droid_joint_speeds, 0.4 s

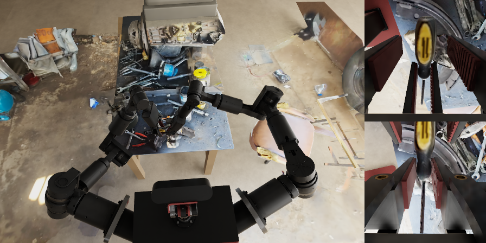R joints -16 71 41 -82 71 84 -1, 424 56 153, 9 36 -93, 97 -22 1, 18. L joints 21 99 -78 -79 -40 124 -145, 435 99 155, -5 -21 -98, 98 -21 0, 53. Camera -162 -6 1271, 50 -1 -87, -7 -100 -2

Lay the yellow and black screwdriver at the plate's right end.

[-0.10, -0.24, 0.00, -0.31, 0.09, 0.00, 0.07, 1.00, 0.03, -0.13, -0.08, -0.10, -0.05, 0.12, 0.08, 0.36]
